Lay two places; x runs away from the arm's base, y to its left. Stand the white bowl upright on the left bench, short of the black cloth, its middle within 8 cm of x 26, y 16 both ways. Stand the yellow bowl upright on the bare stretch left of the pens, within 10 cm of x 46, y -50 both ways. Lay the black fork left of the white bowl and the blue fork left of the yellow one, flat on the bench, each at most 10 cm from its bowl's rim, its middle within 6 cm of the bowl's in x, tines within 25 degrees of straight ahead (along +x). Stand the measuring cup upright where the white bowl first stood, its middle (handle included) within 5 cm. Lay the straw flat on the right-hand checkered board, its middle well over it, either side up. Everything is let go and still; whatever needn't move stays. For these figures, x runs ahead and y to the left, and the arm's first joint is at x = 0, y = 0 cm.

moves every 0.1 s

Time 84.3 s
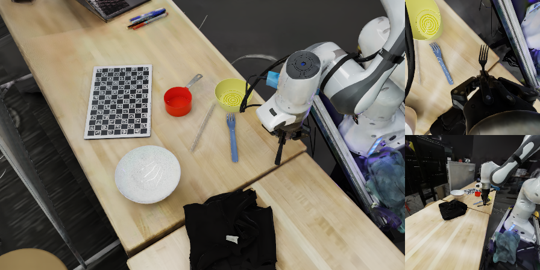C555 R559743410505599514597499476008e638603443

R521500450500455501493
R524500443500444501493
R525500439499438502493
R524500438498435502493
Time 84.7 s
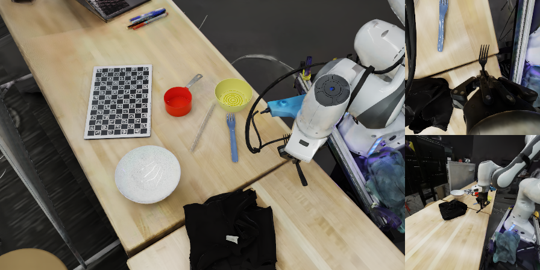C555 R567743393498599514595497531008e636603445

R524500438498433503493
R523501438499433503493
R522502438499432503493
R522505437500432502493
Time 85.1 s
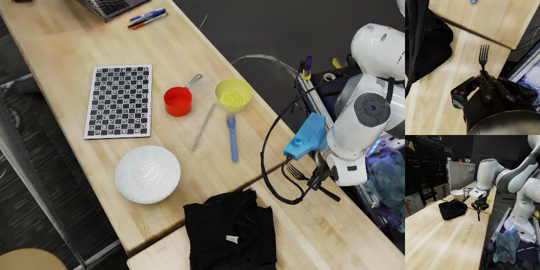C555 R576742375490599507553499585008e633603446

R520507435500432502493
R519511432500433502493
R519515431500434502493
R516524438501452502493
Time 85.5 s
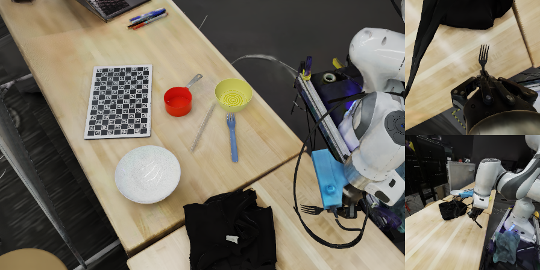C555 R585743357487599498489501599008e626602439

R513531444501469501493
R506535459501483501493
R502536470501491501493
R499531481500495501493
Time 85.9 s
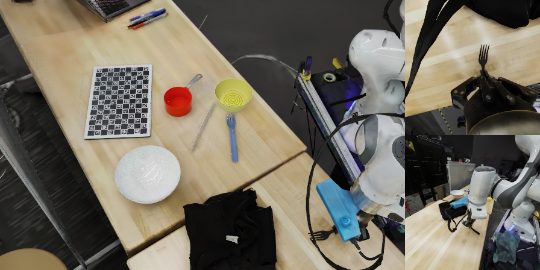C555 R588750347487599496470500595008e621602425

R499525486
R499516489
R498510491
R498506491
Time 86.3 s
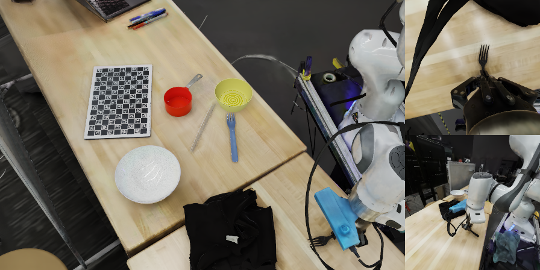C555 R588754346488599497468499595008e618603419

R498504492
R498504492498501501533
R498504493498501501533
R499504494499501501532
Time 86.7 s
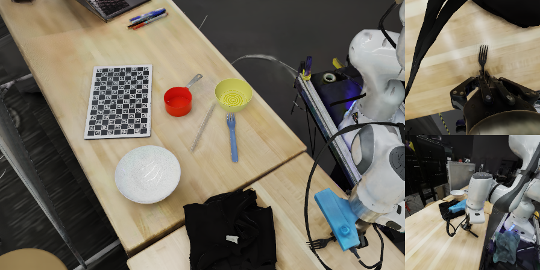C555 R587755345487599496468500595016e618603418

R499504496500501501528
R500503497500501500520
R501501498500500500511
hold
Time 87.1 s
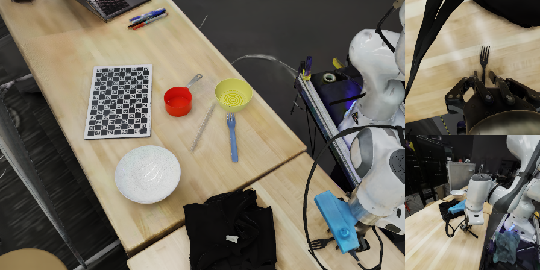C555 R587756344487599496469500595041e617604416

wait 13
R500500502
R500500502
R500500503
R500500503
R500500502
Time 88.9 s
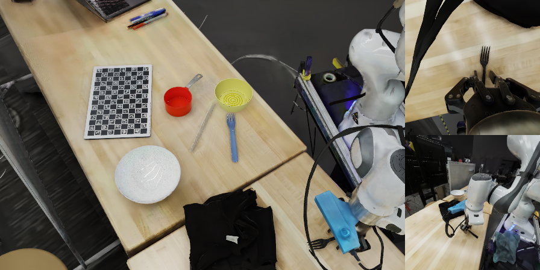C555 R587756344486599496469500595041e618603416

hold
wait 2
R501487502
R503474502
R499451507501510500500
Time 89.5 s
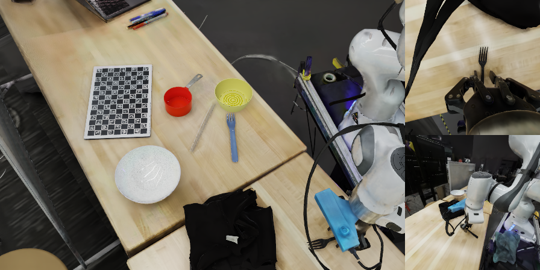C555 R587753344486599497471499596041e619603420

R496433511502518500500
R480427520504535499500
R466429527505549499500
R448446533506559497500
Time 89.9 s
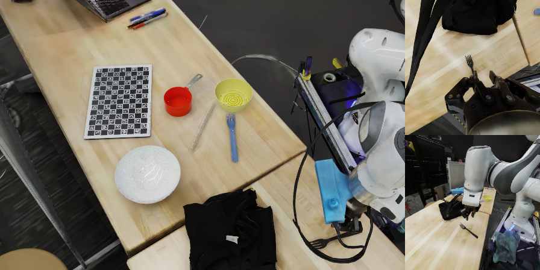C555 R580733352487599507506494600041e625601437

R436465536507564496500
R429484536507566493500
R425496534506567492500
R423504531506567490500
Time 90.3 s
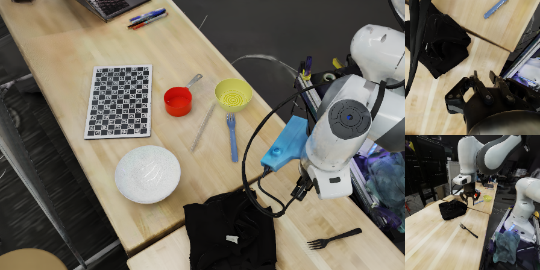C555 R560724366501599515566488574041e625602438

R422507529505568489500
R420508527504567489500
R418508527503567489500
R417508527502567488500
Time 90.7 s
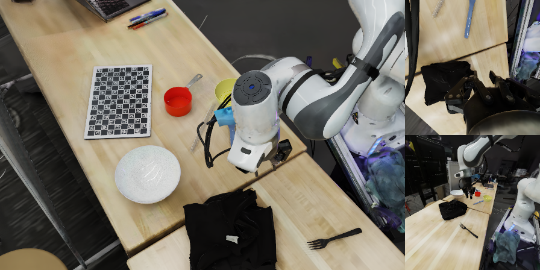C555 R538724378521598507596478516041e614602430

R416508528501567488500
R414508529499566489500
R413508529498566490500
R413508530497566491500
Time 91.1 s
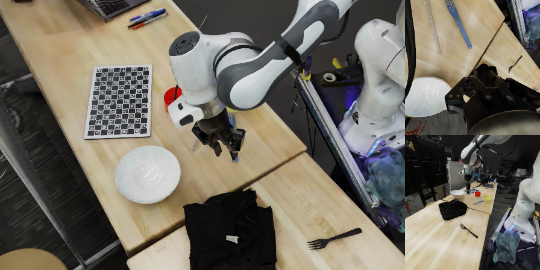C555 R515724389528595484582468453041e601606425

R413508531496566491500
R413509531494566492500
R412510532493565494500
R412514534495559496500
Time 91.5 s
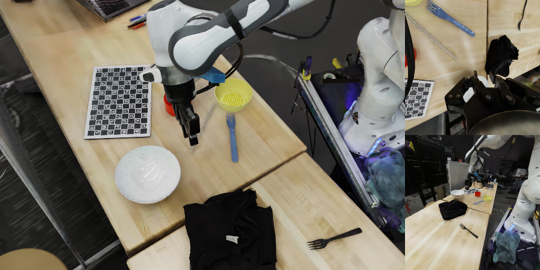C555 R492724400514590459533456416041e590610424

R411518535496553497500
R425524528499537498500
R437530521501523498500
R457528510502512498500
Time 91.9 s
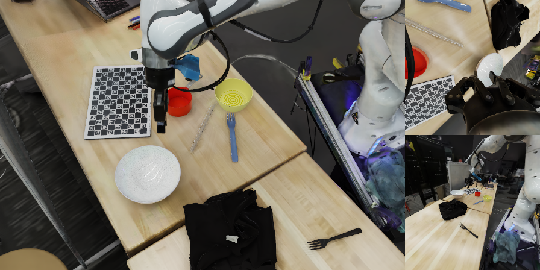C555 R474726409499587452500452413041e581615424

R470523503503506499500
R480517498503503499500
R485512497503503499500
R487509497502502499500
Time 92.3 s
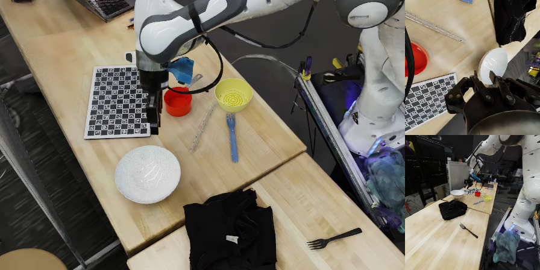C555 R470729410498588452497452412041e577618423

R489509497
R491510497
R494509498
R496506499
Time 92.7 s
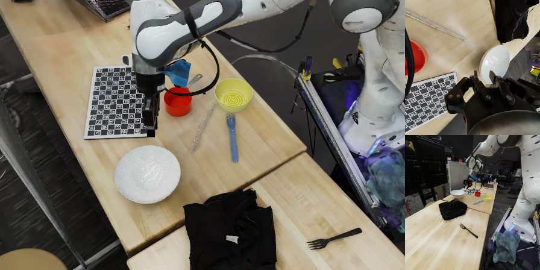C555 R468731409499589453496453412041e575620422

R498502500
hold
R501497500
R502497500
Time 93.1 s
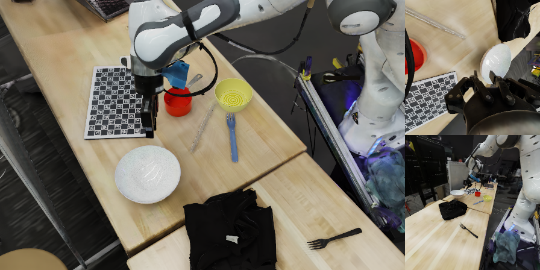C555 R467732409499589454496454411041e574621421

R502498500
R502498500
R503498500
R503498500
R503498500
R503498500
R503499500
R503500500
R503501500
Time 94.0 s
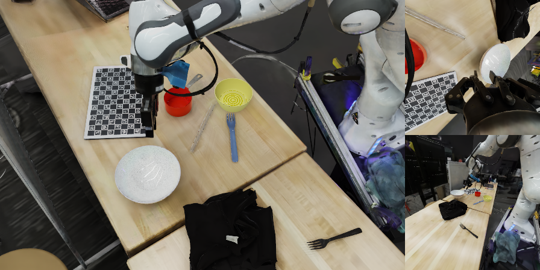C555 R467731409498589454496454411041e575620421

R502501500
hold
hold
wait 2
R500511494
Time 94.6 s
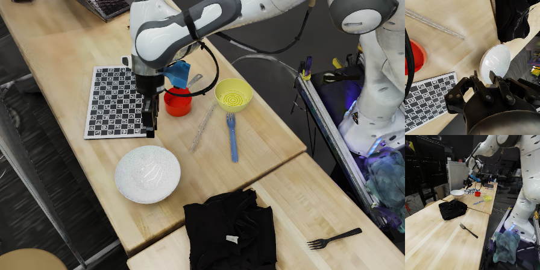C555 R467732409498589454496454411041e575620421

R500523488
R500531483
R498537481
R496534485
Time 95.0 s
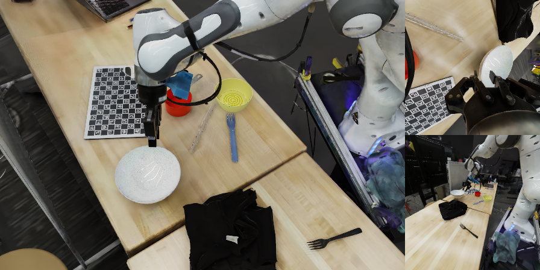C555 R469738404498589454494454412041e574621419

R495529490
R494520495
R494512498
R494507499
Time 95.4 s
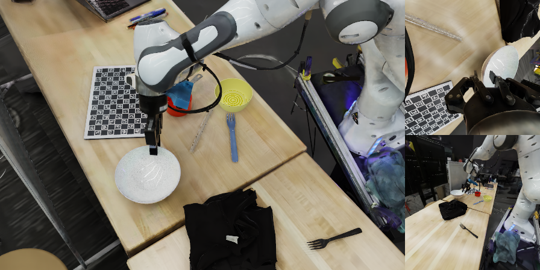C555 R469743403499589454493454411041e572623418

R494505499499498502500
R494505499499498502460
R494506499500498502460
R495506499500498501462
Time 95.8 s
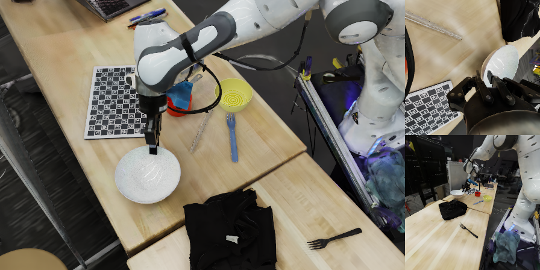C555 R468743402498589454495454411024e572623418

R496505499500498501472
R496503500500499500481
R496501501500500500491
R498495502500500500493
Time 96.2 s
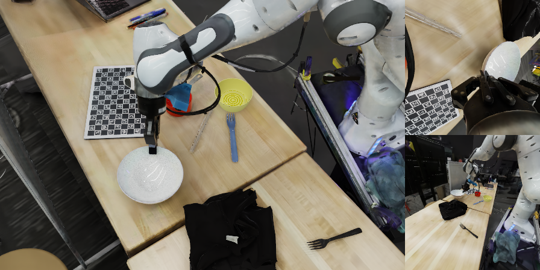C555 R468744402497589454496454411007e571624417

R499489502500500500493
R499476502500500499493
R500464501
R502457501
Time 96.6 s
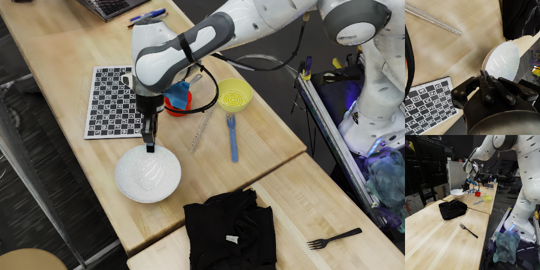C555 R466742402496589455497454411007e571624418

R505452500
R509459500
R510468500499501497493
R512477500499501497493
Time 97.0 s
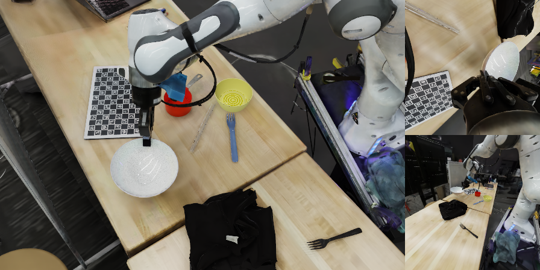C555 R464734402495589454498454411007e573622419

R512483500500501496493
R513485500500501496493
R512485500500501496493
R510485499499502497493
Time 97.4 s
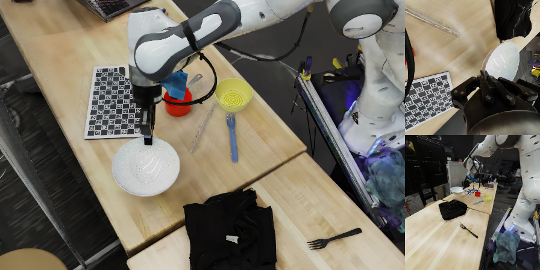C555 R466733403497589454497454411007e574621419

R508488499
R506493499
R505499499
R503502499
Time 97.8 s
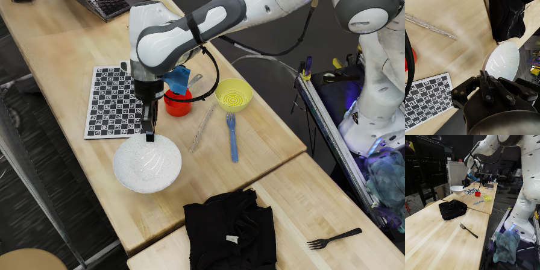C555 R467730402498588453495453412007e576619420

R501504499
R498503500
R497502501
R496501501
R496501501
R496501501
R496501500
R496501500
R496501500
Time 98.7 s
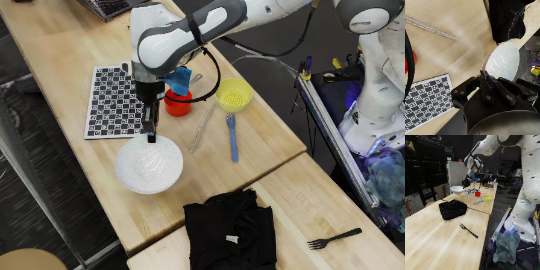C555 R468730402498589453495453412007e577619420

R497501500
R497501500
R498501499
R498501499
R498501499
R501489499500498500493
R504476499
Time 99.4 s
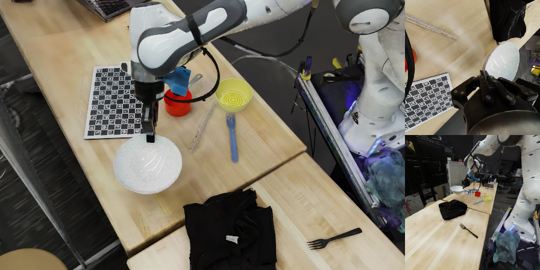C555 R467730402498589454496454411007e577618420

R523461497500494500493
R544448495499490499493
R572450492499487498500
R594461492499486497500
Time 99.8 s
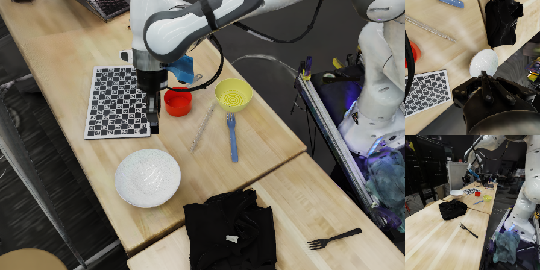C555 R474717401500589455505455411000e585613423

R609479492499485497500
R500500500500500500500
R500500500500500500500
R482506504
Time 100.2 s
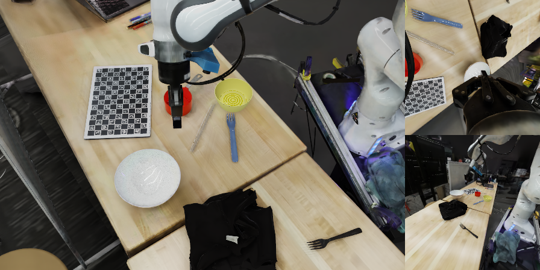C555 R485710399503589455511455412000e596607428

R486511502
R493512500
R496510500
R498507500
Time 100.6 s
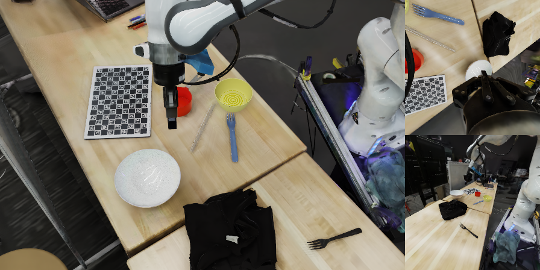C555 R483712400503590456511456411000e593608426

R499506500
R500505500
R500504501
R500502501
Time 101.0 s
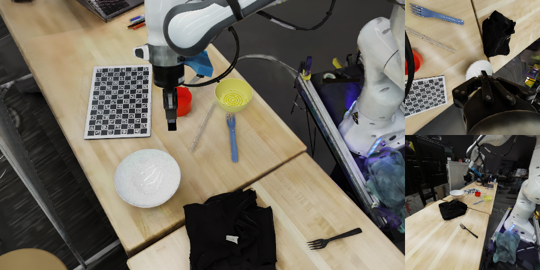C555 R483713400503590456510456411000e593609426

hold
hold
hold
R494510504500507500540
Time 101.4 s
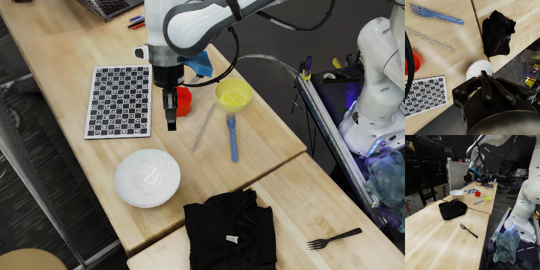C555 R482713400503589455509455411002e592609426

R489522507500514499540
R482541511500527498537
R479558514500537497528
R485560513500535497520
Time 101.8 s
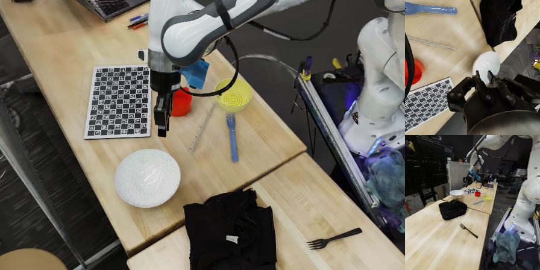C555 R476723403491589455484454412034e588611424

R491556509500529497511
R498536503500518498500
R501517498500510499500
R503504496500504500500
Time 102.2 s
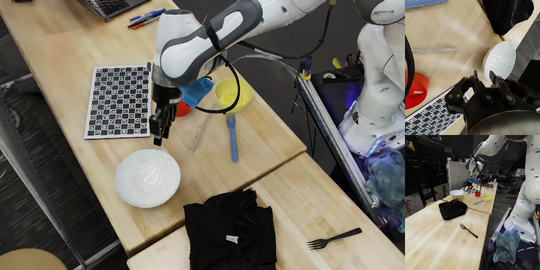C555 R473736405485589458467455417041e583614420

R504497496
R504497496
R505497496
R505497496
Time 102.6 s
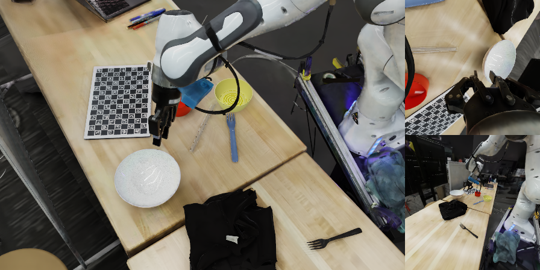C555 R473736405484589458466455417041e583614420

R506497496
R505498498
R504498499
R503499500
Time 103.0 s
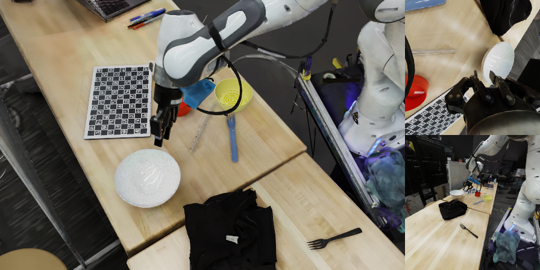C555 R474735404484589457466455418041e584613421

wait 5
R499501501
R499501501
R499501501
R499501501
R499501501
R499501501
R499501501
R499501501
R499501501
R498511495
R497520489
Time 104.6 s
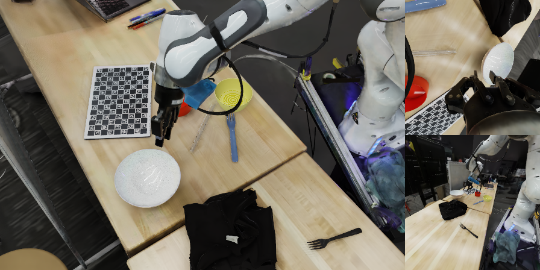C555 R475735404484589458466455418041e584613421

R496527485
R494531482
R492526484
R491520488
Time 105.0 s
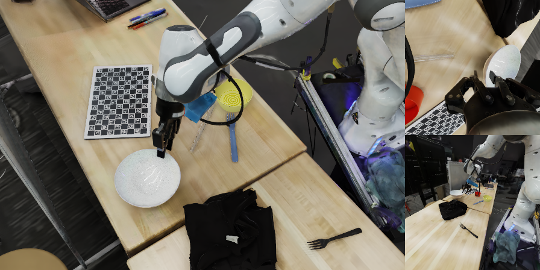C555 R475743400485590459465457417041e581616418

R490512493
R491506496498500503500
R492502497498500503500
R493500497498499502500
